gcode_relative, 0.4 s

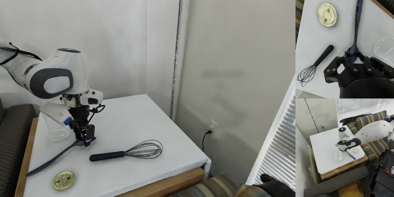R 657 123 28, -2 -1 -100, 8 100 -1, 53. Camera 334 -360 492, 76 47 -45, 54 -84 4

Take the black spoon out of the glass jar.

G91 G1 X0.0 Y0.1 Z-3.5 A0.0 B0.0 C0.0 S13.5
